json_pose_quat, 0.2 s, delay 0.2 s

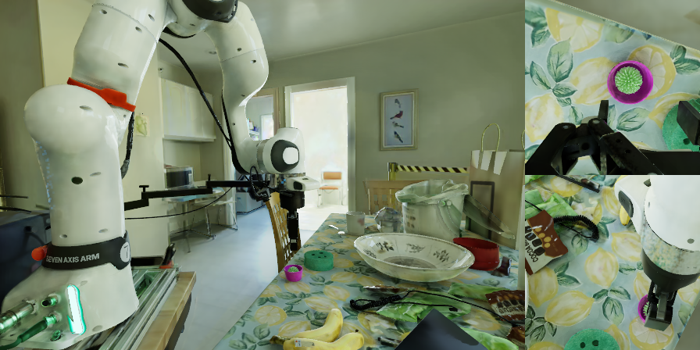R 415 297 108, 2 0 -100, 18 98 0, 66. Camera 278 -486 375, 6 100 -7, 100 -6 -3
{"arm": {"position": [0.415, 0.297, 0.108], "rotation": [0.008, 0.089, 0.996, 0.001], "gripper": 0.066}}

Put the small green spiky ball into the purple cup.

{"arm": {"position": [0.410, 0.292, 0.123], "rotation": [-0.001, 0.080, 0.997, -0.002], "gripper": 0.087}}
